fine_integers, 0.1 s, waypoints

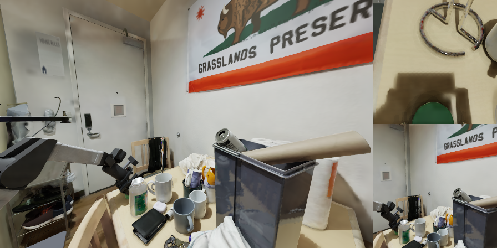R 448 287 27, 64 -3 -77, 1 -100 5, 74. Camera 320 -370 474, 62 77 -12, 78 -63 0
44810,28724,2718,29149,359,10507,7397

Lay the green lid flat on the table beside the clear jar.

43218,28980,9918,29324,125,11017,7366
